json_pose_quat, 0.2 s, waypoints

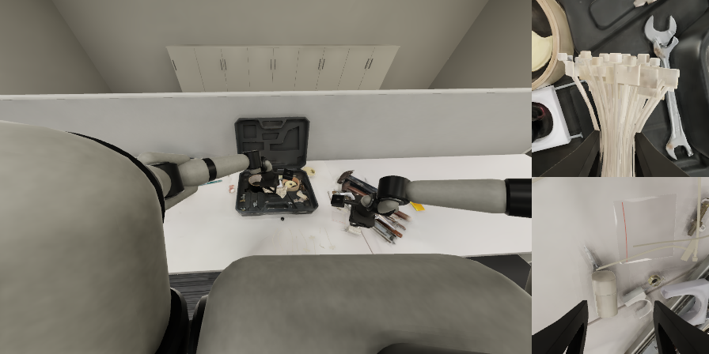R 358 -289 75, 15 -6 -99, 89 -42 16, 45. L 525 14 64, -2 -33 -94, -97 22 -6, 22. Base. Camera 66 61 607, 71 -1 -71, -1 -100 0
{"right": {"position": [0.358, -0.289, 0.075], "rotation": [0.067, 0.841, 0.534, 0.045], "gripper": 0.045}, "left": {"position": [0.525, 0.014, 0.064], "rotation": [0.110, 0.613, -0.773, 0.125], "gripper": 0.022}, "base": [0.000, 0.000, 0.000]}

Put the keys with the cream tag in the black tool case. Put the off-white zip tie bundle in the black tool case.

{"right": {"position": [0.355, -0.294, 0.075], "rotation": [0.069, 0.840, 0.536, 0.048], "gripper": 0.046}, "left": {"position": [0.526, 0.012, 0.060], "rotation": [0.109, 0.612, -0.773, 0.126], "gripper": 0.000}, "base": [0.000, 0.000, -0.001]}
